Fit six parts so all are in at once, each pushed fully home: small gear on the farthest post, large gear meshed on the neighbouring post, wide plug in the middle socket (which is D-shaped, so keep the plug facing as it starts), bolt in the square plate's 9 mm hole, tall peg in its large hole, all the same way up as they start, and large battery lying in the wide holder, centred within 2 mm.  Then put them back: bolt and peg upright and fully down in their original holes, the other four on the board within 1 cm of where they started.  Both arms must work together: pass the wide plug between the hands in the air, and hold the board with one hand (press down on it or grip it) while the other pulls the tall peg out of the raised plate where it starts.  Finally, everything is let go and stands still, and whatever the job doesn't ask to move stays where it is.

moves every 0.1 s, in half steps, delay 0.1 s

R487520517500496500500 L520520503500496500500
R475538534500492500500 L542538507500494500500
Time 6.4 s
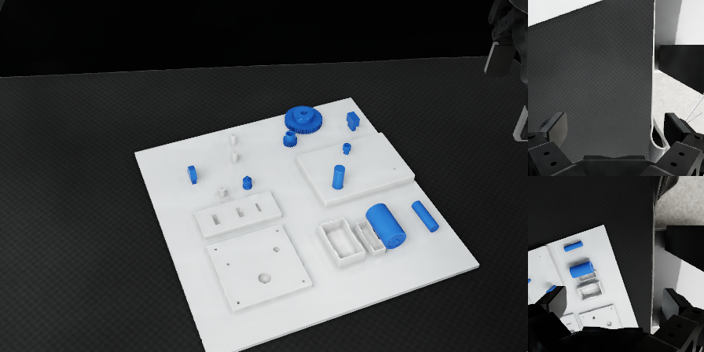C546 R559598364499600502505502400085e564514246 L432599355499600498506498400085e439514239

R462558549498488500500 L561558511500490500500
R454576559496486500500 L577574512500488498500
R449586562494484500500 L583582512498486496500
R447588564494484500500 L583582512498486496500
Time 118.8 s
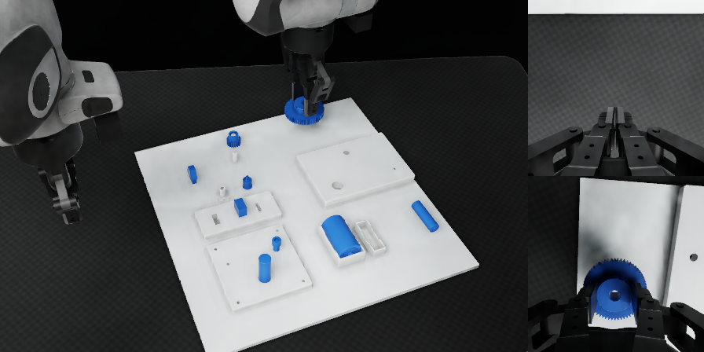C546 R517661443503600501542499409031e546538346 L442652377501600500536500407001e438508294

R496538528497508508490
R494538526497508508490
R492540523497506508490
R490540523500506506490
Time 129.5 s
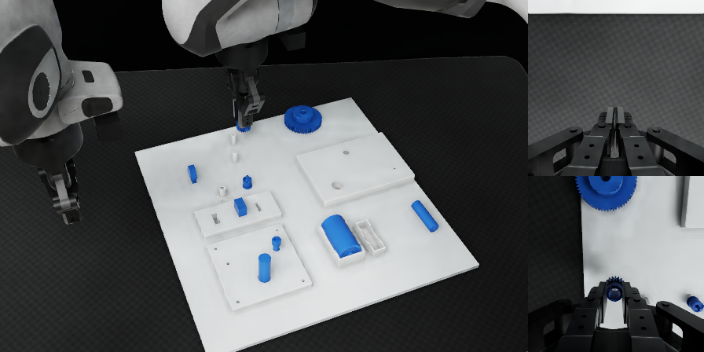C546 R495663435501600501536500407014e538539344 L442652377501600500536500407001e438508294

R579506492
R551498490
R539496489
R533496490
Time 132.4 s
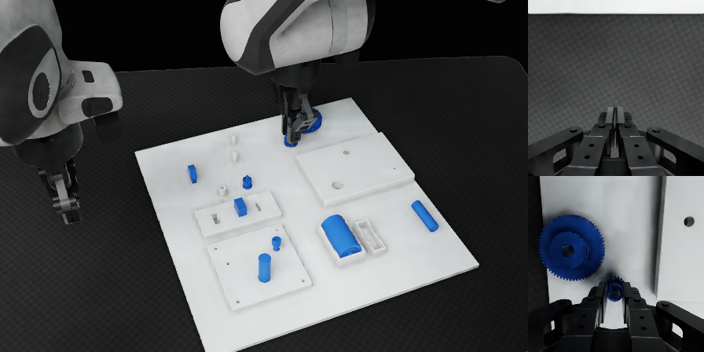C546 R512669434500600500538500407014e544538345 L442652377501600500536500407001e438508294

R498504500 L518504507496514494531
R498506500 L535508515493528487531
R498506498 L552512524491540479530
R498506498 L564516531488546475518
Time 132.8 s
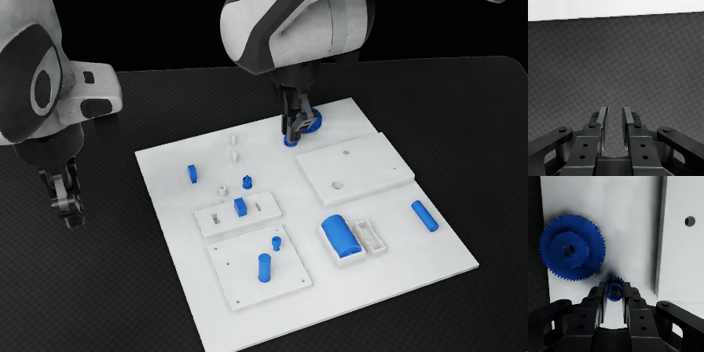C546 R512669434500600500538500407014e544538345 L443652377503600499529498404020e438508295

R498506498 L569518537488548475506
R498506498 L571520539486548475500
R500506498 L573522541486546473500
R498506498 L573520539486546473500
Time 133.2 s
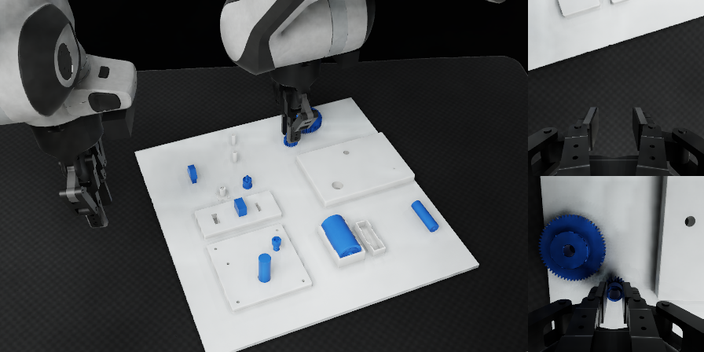C546 R512669434500600500538500407014e544538345 L451653380513599492504491400032e437510301

R498506498498500500514 L571520539486546473500
R498506498498500500514 L569520539488548473500
R500488498498500500514 L569518539488548471500
R500468498500500500508 L569518541488546471500
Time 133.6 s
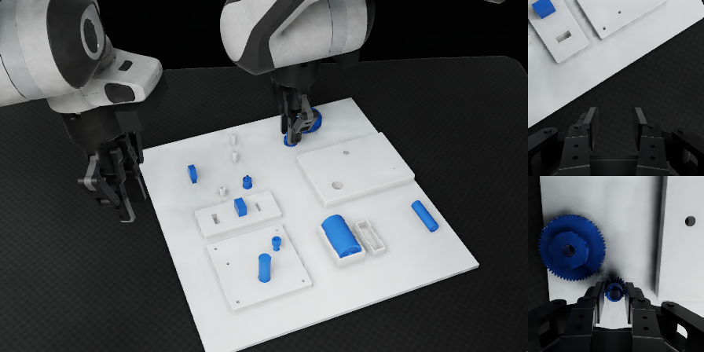C546 R511670434500600500538500407024e544539345 L460655383520596482477487403032e436514310

R500442500 L567518541486546471500
R500422500 L567518541486546471500
R527418488498500502500 L565518541486546471500
R554422474496500504500 L563518541486546473500
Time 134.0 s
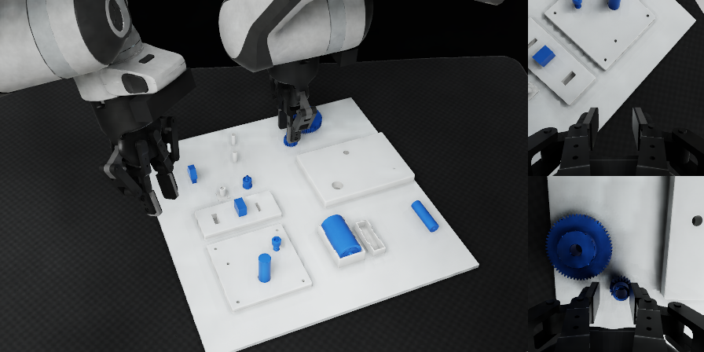C546 R511668436499600501537501407028e545539346 L469657387526592471453486413032e435519319

R579428464496500506500 L561518541486548473500
R596434455493500508500 L557518540488550475500
R598438447493500508500 L555520542488550477500
R594438443493500508500 L553522542488550477500
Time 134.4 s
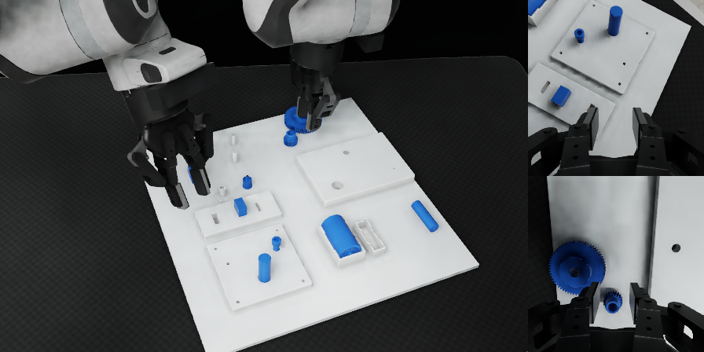C546 R520663436496600499538501407028e549535343 L478658391530586459432489428032e433527329

R588438442495500508500 L553522542488550477500
R585438440495500508500 L555522542490552477500
R580438442495498508500 L551526540489548481500
R577440441494498506500 L549528538491544483500
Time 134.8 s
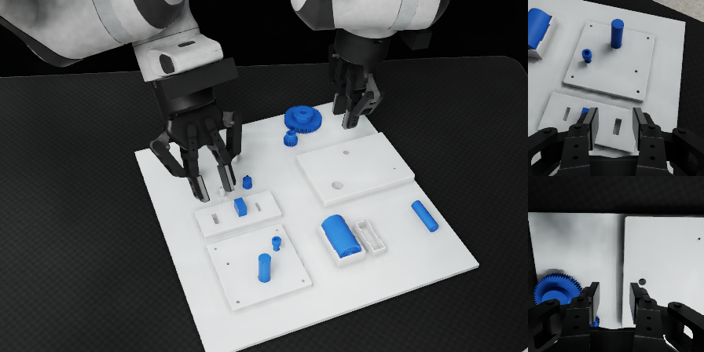C546 R533659433491600497537501407028e556530340 L485659394529580447415496447032e433536338

R568444445494498506500 L536534533493532489500
R560448448496500504500 L524538528494524494500
R548452451496500504500 L509538521496514498500
R540454453 L501534514498510500500
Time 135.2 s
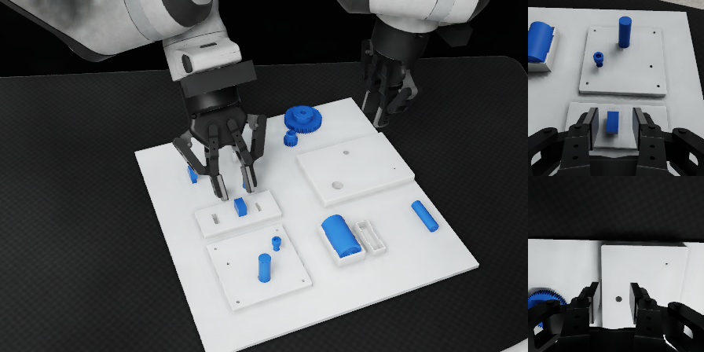C546 R544656431487599496538501407028e561527337 L491663398526576441408501460032e435546345

R527458456 L495524512500506502500
R523458458498500502500 L493520510500506502500
R521460459 L493516510500506504500
R519462459 L493516510502506504500
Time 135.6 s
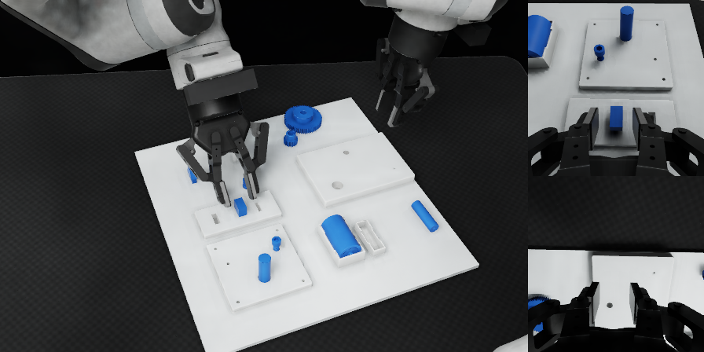C546 R548654429486599495537501407028e563526336 L491667398526575440408501461032e435549347

R519462459496500502500 L493514510502504504500
R519462459 L495512510
R517462461 L495510510
R517462463 L495510510
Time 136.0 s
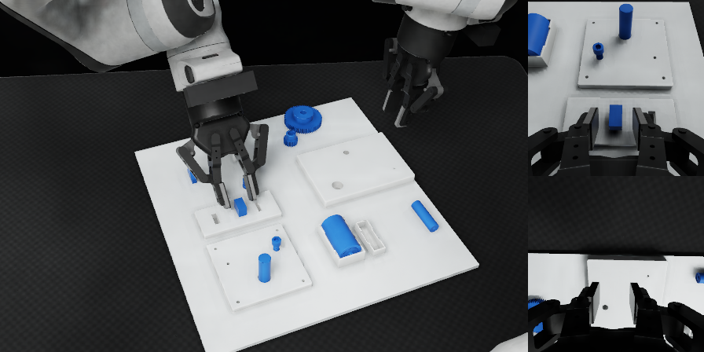C546 R550654428484599494537501407028e564525335 L491667398526575439408501462032e435550347

R517462461 L495510510
R513462463 L495508510
R509464463 L497506508
R505464464 L500504504
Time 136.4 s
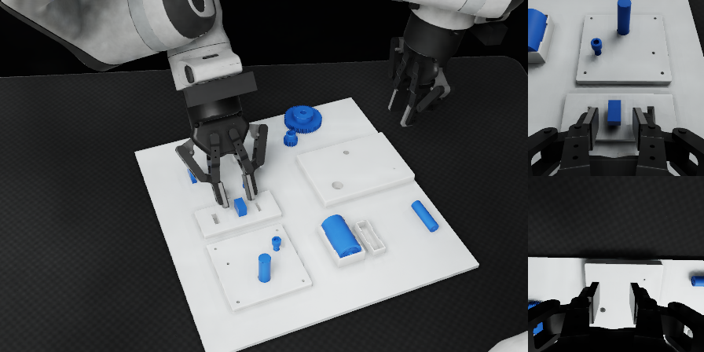C546 R552653428484599494537501407028e564525335 L491668399525576440407501463032e436550348

R505466464
R503466464
R505466464 L498496498
R504468468 L498496498
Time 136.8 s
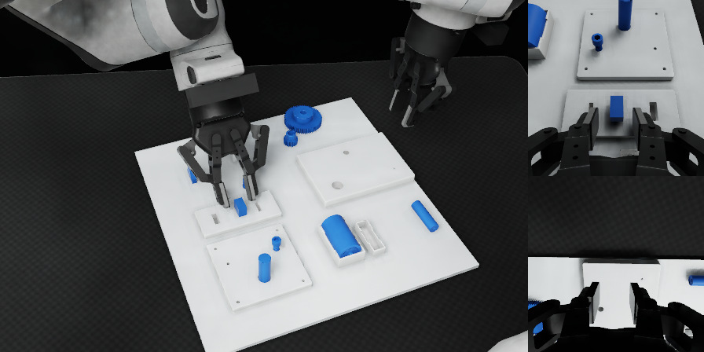C546 R552653427484599493537500407028e564524334 L491669400524576440407501463032e436551348

R504470478 L498496498
R503476488
R500486498
R500496504
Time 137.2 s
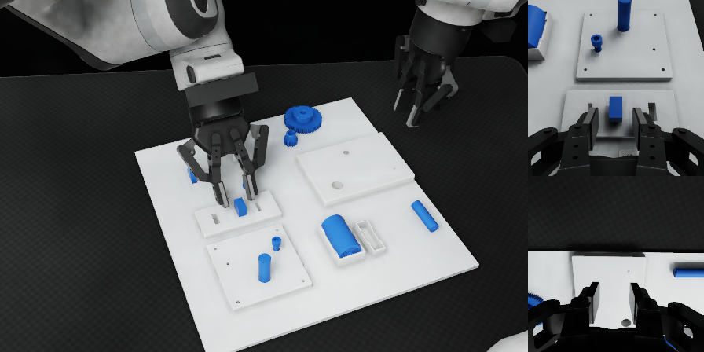C546 R553649423485599493538499407028e564521330 L491669399524576440407500463032e436551348

R500506506
R499508508
R499508508
R499508508
R499508508
R499508508
R499508508
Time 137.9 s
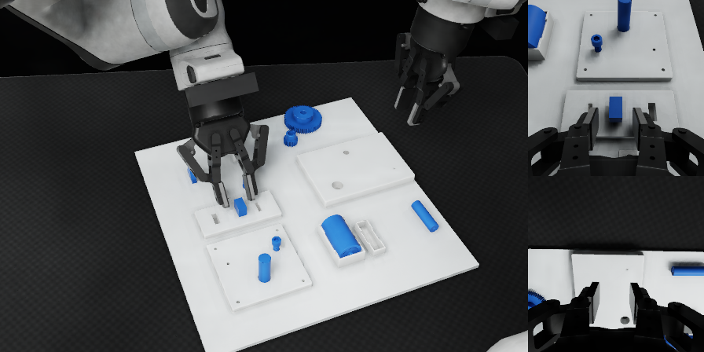C546 R553648423485599493538500407028e564520329 L491669399524576440407500463032e436551348

R499506508
R499504510
R499502510
R499500508
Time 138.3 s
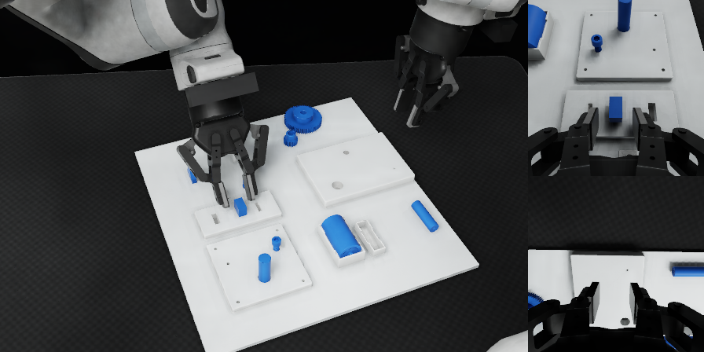C546 R553649423485599493538499407028e564521330 L491669399524576440407500463032e436551348

R500500504
hold
hold
hold
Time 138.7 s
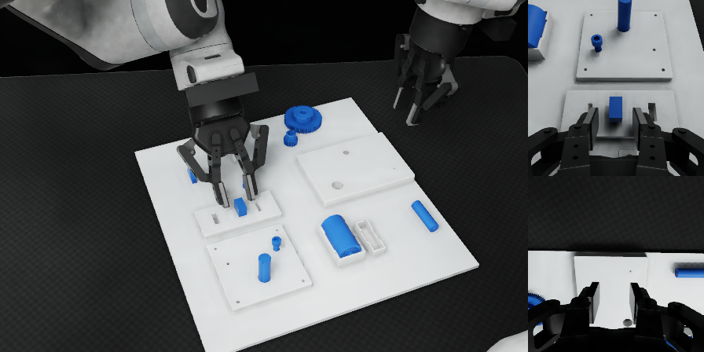C546 R553649424485599493537500407028e564521330 L491669399524576440407500463032e436551348

L498498498500500500469
L498498498500500500469
L498498498500500500469
L498498498500500500484
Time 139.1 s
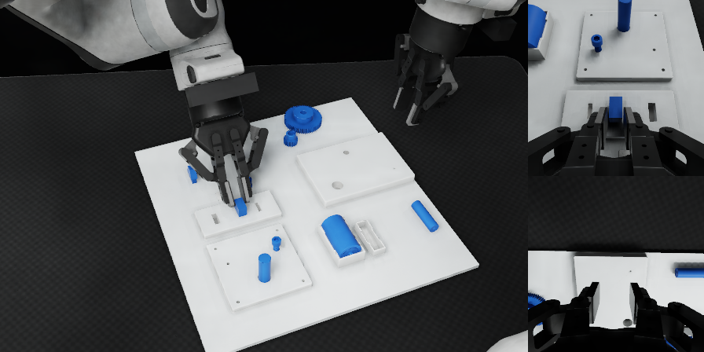C546 R553649424485599493537500407028e564521330 L491669399524576440407500463014e436551348

L498500498500500500489
L498500498500500500489
L498500498500500500489
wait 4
L500490498
L500482498
L500472498
L500468500
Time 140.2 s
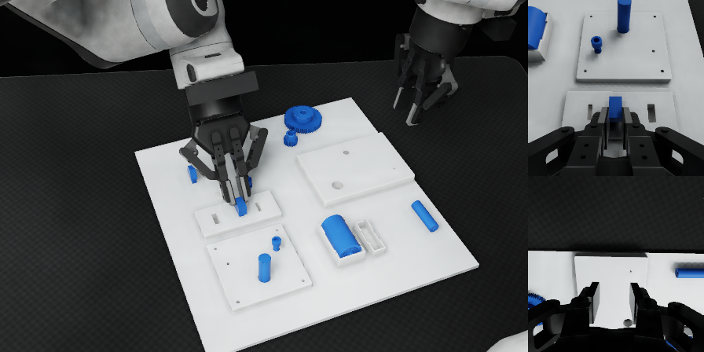C546 R553649424485599493537500407028e564521330 L491668399524576440407500463012e436550348

L500464500
L500466500
L508460501498482498490
L516454501498466498490
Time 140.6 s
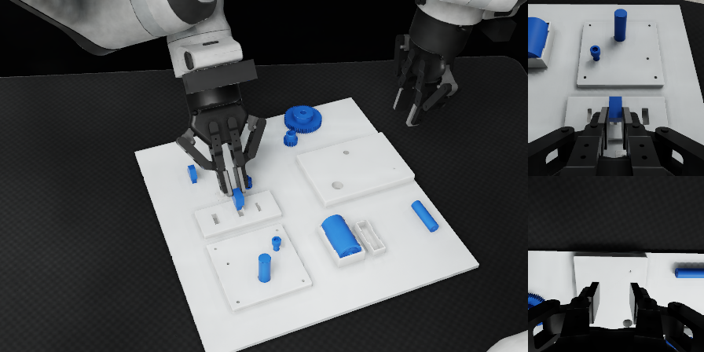C546 R553649424485599493537500407028e564521330 L490663399523577440407499463012e436547346

L524448504498452496490
L528448506500444494490
R475496488 L528452506502442496490
R449496478 L526456506502440496490
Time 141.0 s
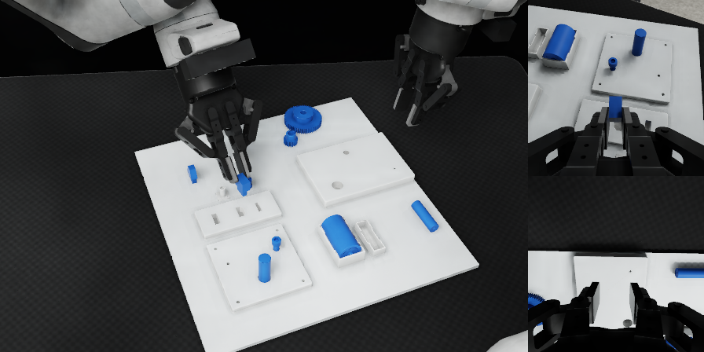C546 R553649424485599493537500407028e564521330 L492656400534576445416498445012e433542342

R426496468 L528462506502440496490
R413494461 L528466506502440496490
R411490457 L526472506502440498490
R415486456 L525476508502440498490
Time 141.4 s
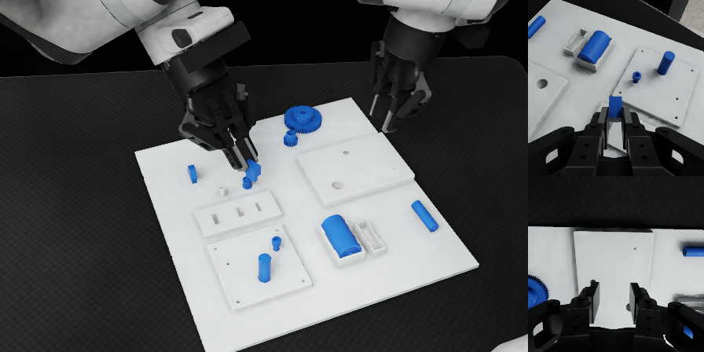C546 R542650421484599493538499407028e562521329 L495651400549576457435499424012e431534336

R423486456 L525482510502440498490
R429486459 L525488510504440498490
R437486463 L523492512504440498490
R444488466 L521494512502440498490
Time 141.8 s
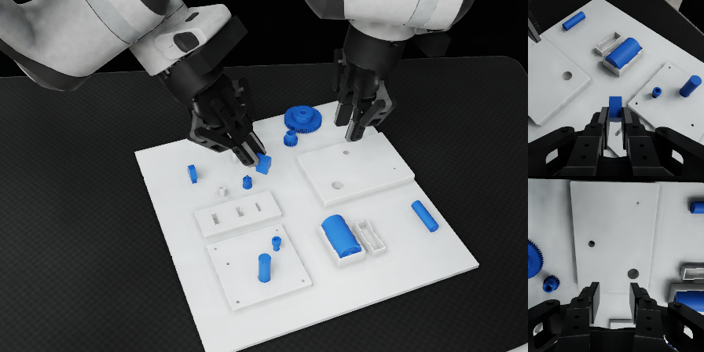C546 R529650415485599493538499408028e558519327 L498649401559576473459499409012e432528330

R464488475 L515492511502456498490
R471490480 L513492513502456498490
R475490482 L515492517502454498490
R481490485 L515492517502462498490
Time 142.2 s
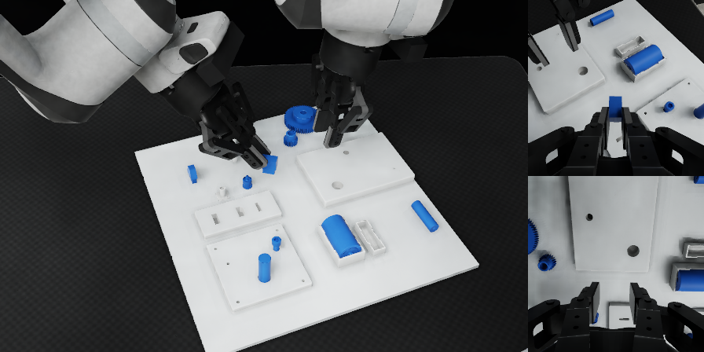C546 R522650412485599493538499408028e556518325 L500650401563576487481499402012e433524326

R479490484 L515494515502460498490
R479490484 L515492517502458498490
R481490487 L515492519502460498490
R483488487 L515492515502460498490
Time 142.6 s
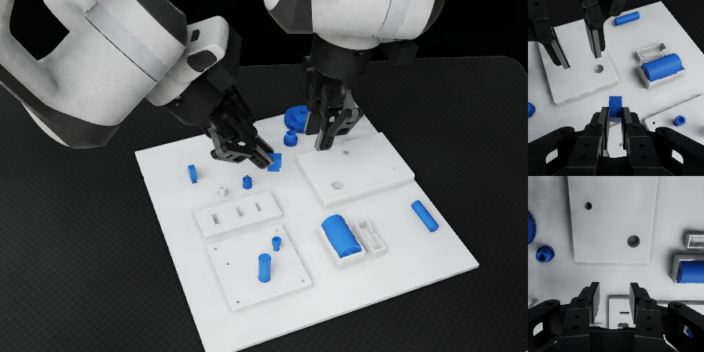C546 R519650411485599493538499408028e555518325 L502651402564577499499499400012e434523324

R483488487 L515492517502456498490
R487488487 L515492517502460498490
R487488487 L515494515502458498490
R485490487 L517496517502454498490
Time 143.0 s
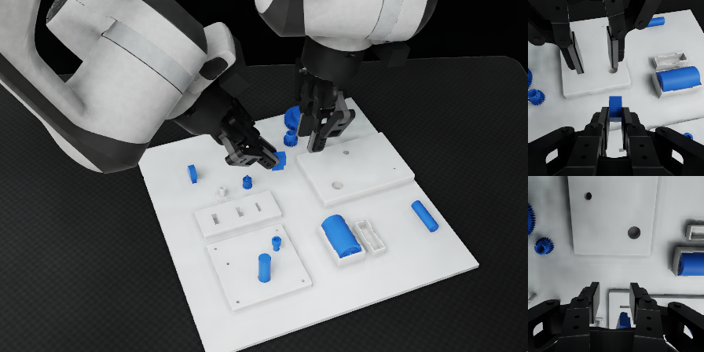C546 R517650410485599493538499408028e554518325 L503651403563577510517499401012e435522323

R489490489 L513494517504464498490
R493490491 L511494513504478498490
R498490494 L509494513502490498490
R500490494 L507494517502494498490
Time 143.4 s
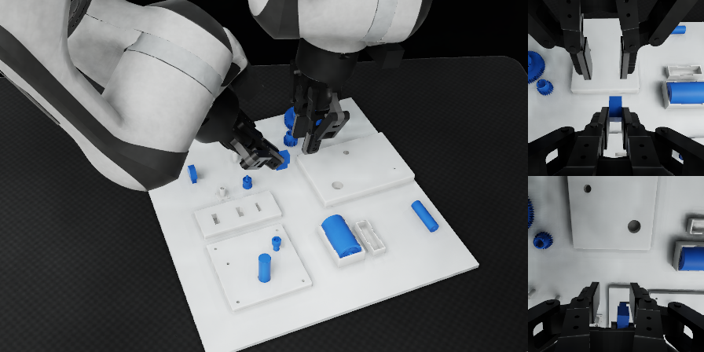C546 R515650409485599493538499407028e554518324 L505651403560577521534499406012e437521323

R500490494 L507494517
R500492494 L507494517
R500496496 L507494517
L509494515
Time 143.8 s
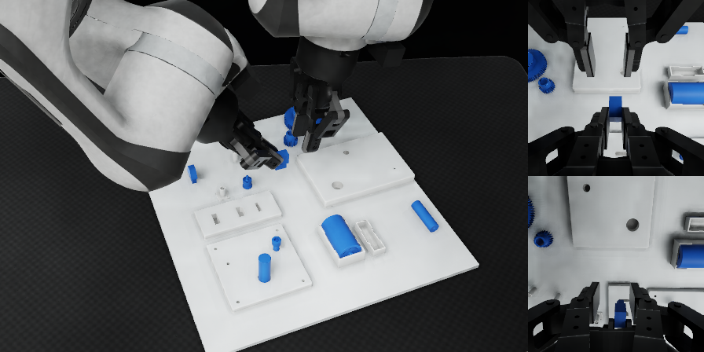C546 R515648408485599494537500407028e554517323 L505651403560577522536499407012e437521323

L509496513
L507500509
R502502502 L508502503
R502502502 L506506500
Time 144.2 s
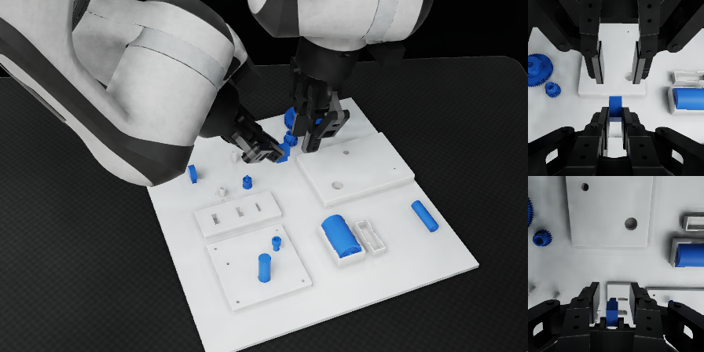C546 R515648408485599494537500407028e554517323 L505650405560576524537500407012e437521323

L504506500
L500506500
L498506502
L498506502
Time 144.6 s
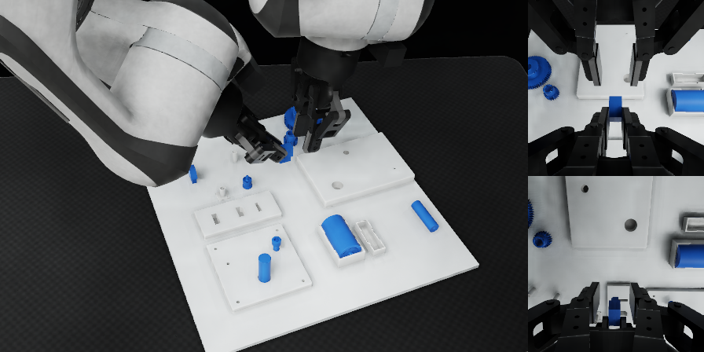C546 R515648408485599494537500407028e554517323 L506650405560576524537500407012e437521323

L498506502
L500506502
L502504502
hold
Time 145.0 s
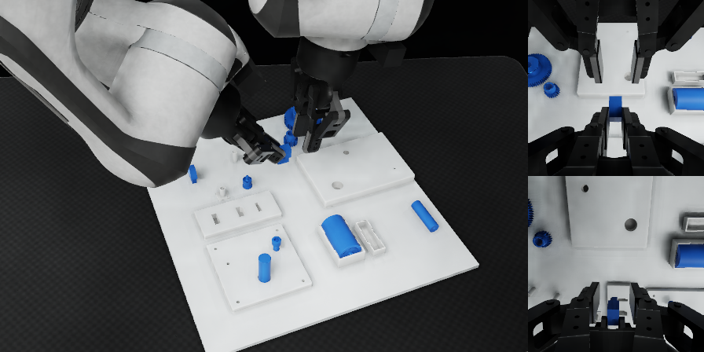C546 R515648408485599494537500407028e554517323 L505651405560577524537500407012e437522323

hold
hold
hold
hold
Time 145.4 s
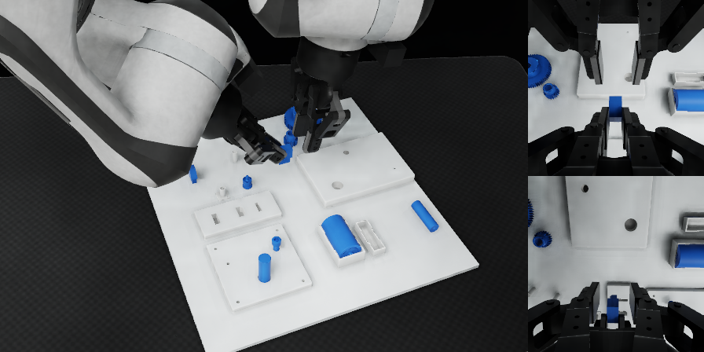C546 R515648408485599494537500407028e554517323 L506651405560576524537500407012e437522324

hold
R492508501498498504500
R488512499497498508500
R486514499497496508500
R484518499498496506500
R484518499498496504500
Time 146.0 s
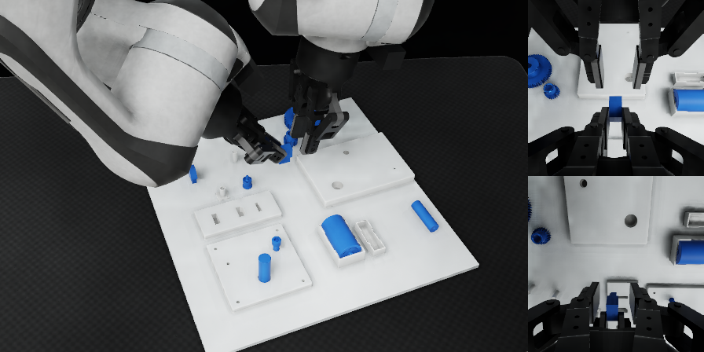C546 R514649407483598493537500407028e554517323 L506651405560576524537500407012e437522324

R484516501
R482516503
R482516505
R483514507
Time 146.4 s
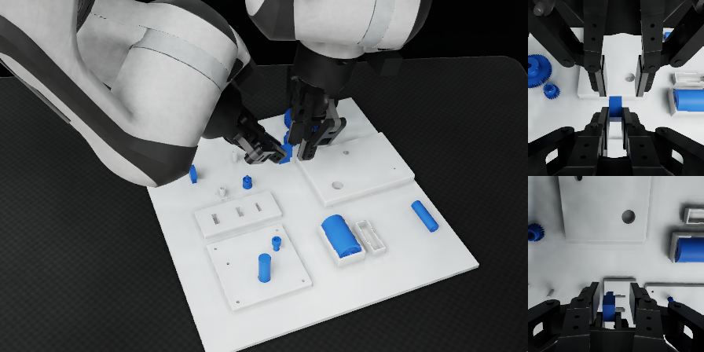C546 R513650406482598491537498407028e554518324 L506651405560576524537500407012e437522324

R485510509
R487508509
R489506511
R491506511
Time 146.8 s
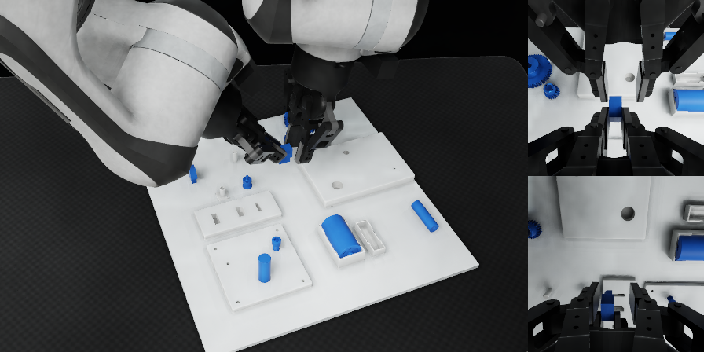C546 R513651406482598491538498407028e553518324 L506651405560576524537500407012e437522324

R491506511
R491506509502498502472
R496506506502498502472
R500504504500498502472
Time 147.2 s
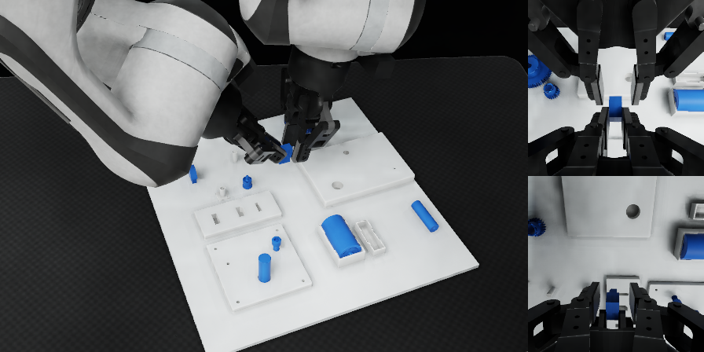C546 R511652407482598492538499408021e553518325 L506651405560576524537500407012e437522324

R502502502500498502487
R506500500500500502489
R506500500500500500489
R506500500500500500489
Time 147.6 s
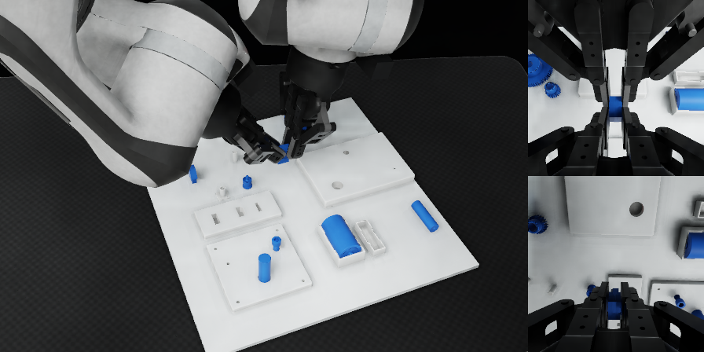C546 R511652407481598492539500408011e553519326 L506651405560577524537500407012e437522324

R506500500
R506500500
R506500500
R504500500
R504500500
R504500500
R504500500
R504500500
R504500500
R504500500
R504500500
R504500500
R504500500
R504500500
R504500500
R504500500
R504500500
R504500500 L500498498500500498523
L500498498500500498523
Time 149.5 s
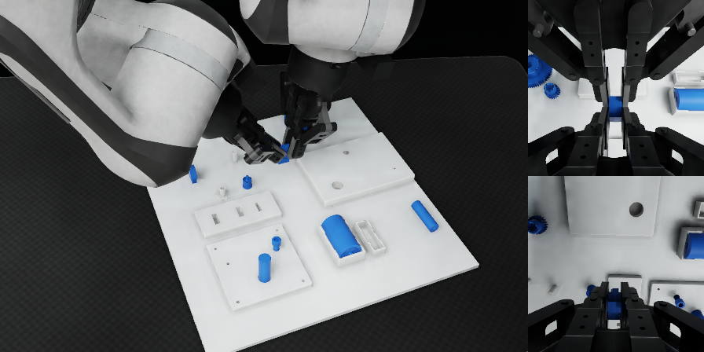C546 R511652407480598491539500408012e553519326 L506651405560577524537500407011e437522324

L500498498500500498523
L496500500502500500514
R496500498 L490500503
R492498495 L490500503
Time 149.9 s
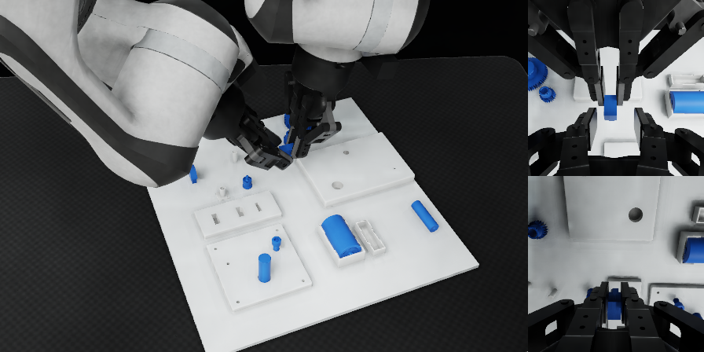C546 R512652408480598492538500408012e554519326 L507651405561576523535499406034e437522324

R492498495 L490500503
R492498495 L492500501
R494498498 L494500502
hold
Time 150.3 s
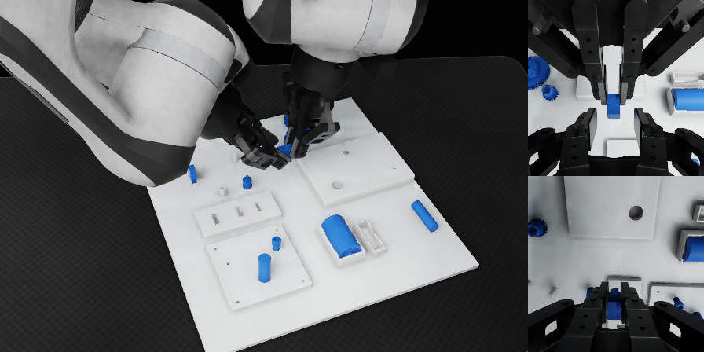C546 R512652407480598491539500408012e554519326 L506651405561576523535500406034e437522324

hold
hold
L484482493
L467466488
